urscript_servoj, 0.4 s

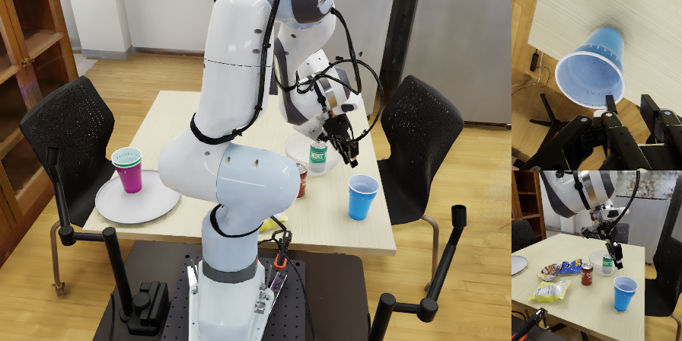R joints -13 18 -14 -133 -46 151 73, 454 -287 168, -8 -43 -90, 86 43 -28, 30. Camera -620 -103 919, 80 7 -60, 9 -100 0
servoj([-0.2283, 0.3142, -0.2414, -2.3244, -0.8023, 2.6286, 1.2711])
rq_move(167)

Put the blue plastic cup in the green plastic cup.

servoj([-0.2479, 0.4579, -0.2683, -2.2523, -0.8376, 2.7143, 1.3009])
